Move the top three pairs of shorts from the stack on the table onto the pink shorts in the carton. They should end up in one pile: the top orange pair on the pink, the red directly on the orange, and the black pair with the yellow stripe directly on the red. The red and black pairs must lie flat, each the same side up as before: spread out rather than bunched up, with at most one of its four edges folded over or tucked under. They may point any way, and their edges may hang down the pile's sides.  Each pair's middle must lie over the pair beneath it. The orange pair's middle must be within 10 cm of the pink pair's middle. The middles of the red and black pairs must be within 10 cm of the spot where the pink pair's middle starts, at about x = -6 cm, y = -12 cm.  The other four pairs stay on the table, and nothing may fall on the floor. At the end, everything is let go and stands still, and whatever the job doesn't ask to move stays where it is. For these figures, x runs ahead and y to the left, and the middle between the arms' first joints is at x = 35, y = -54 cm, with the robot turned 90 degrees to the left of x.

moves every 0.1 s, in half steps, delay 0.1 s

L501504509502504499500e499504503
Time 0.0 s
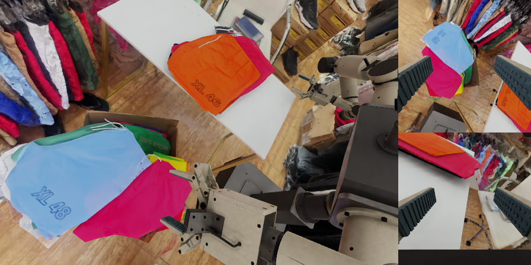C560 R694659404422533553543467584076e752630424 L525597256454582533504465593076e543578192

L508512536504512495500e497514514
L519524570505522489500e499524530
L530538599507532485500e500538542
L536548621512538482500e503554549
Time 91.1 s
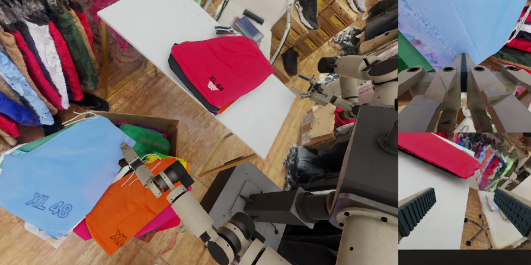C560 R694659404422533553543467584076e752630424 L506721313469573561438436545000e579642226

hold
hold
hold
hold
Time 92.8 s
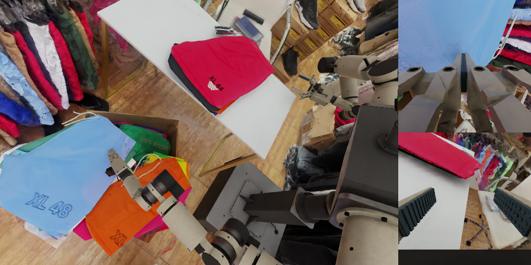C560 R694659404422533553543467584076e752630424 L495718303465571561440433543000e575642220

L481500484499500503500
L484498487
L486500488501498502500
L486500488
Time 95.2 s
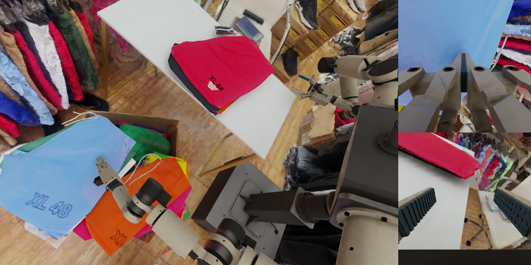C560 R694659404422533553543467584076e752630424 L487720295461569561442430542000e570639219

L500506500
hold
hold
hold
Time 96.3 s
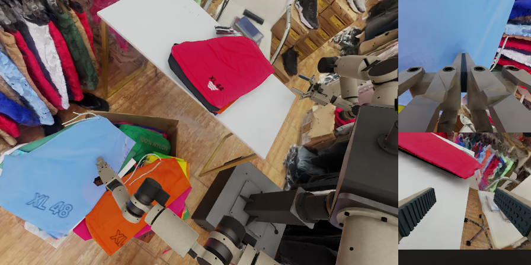C560 R694659404422533553543467584076e752630424 L487721296461569561442430542000e570638220

L502504499
Le505506497
hold
hold
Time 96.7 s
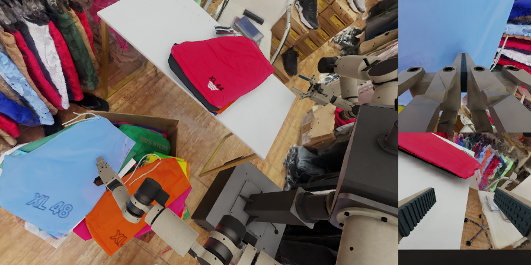C560 R694659404422533553543467584076e752630424 L487721296461569561442430542000e570638220

hold
hold
L500502500
L502504499
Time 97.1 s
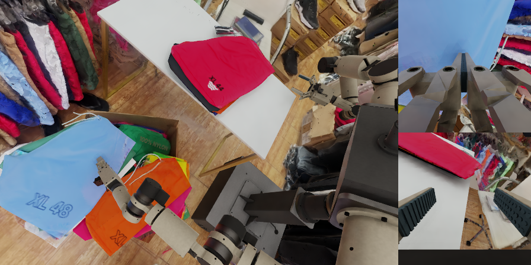C560 R694659404422533553543467584076e752630424 L487722296461569561442430541000e570638220

L502504499
L503506498
L503506498
L503506498
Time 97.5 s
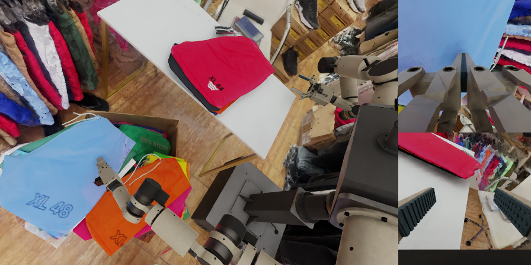C560 R694659404422533553543467584076e752630424 L487722296460568561442429541000e570638220

L503504498
hold
hold
hold
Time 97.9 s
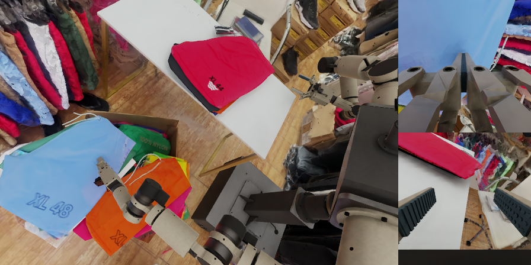C560 R694659404422533553543467584076e752630424 L487722295460568562442429541000e570639220

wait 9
L505504497
L508502494
L507504493
L507504493497500499500
L508504494
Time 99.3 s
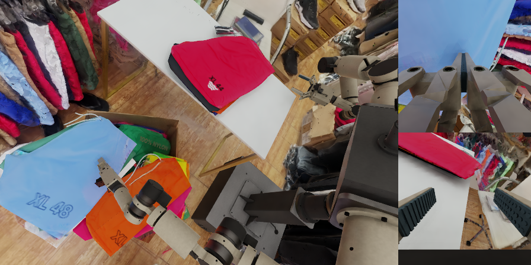C560 R694659404422533553543467584076e752630424 L488722295460568561442430541000e572641219

L508504494
L505504494
L505504494
L507504495497498499500
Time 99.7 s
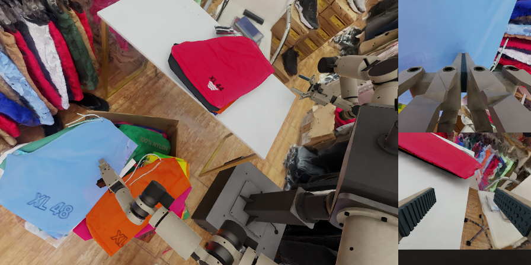C560 R694659404422533553543467584076e752630424 L489722294460569561442430542000e573643217

L507504495
L507504495
L504502495
L504502495
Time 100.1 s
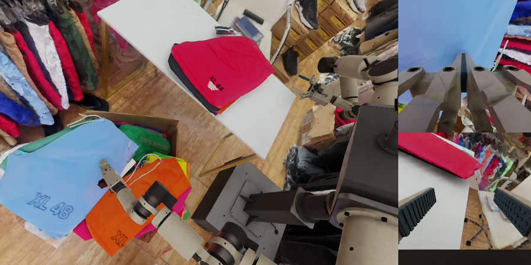C560 R694659404422533553543467584076e752630424 L490722293460569560442430542000e575644216

L507504495
L507504495498500497500
L505504494
L504502495
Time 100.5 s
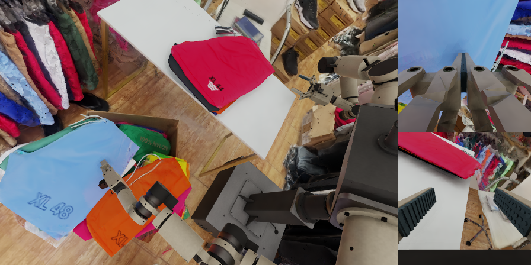C560 R694659404422533553543467584076e752630424 L491722293461570560442431543000e575645215

L503502498
hold
hold
hold
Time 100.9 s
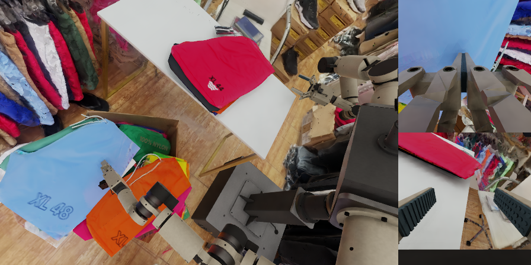C560 R694659404422533553543467584076e752630424 L491722292461570559441431543000e575645214

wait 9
L504502495
L509502492
L510504490
L509504492496500498500
L507504493
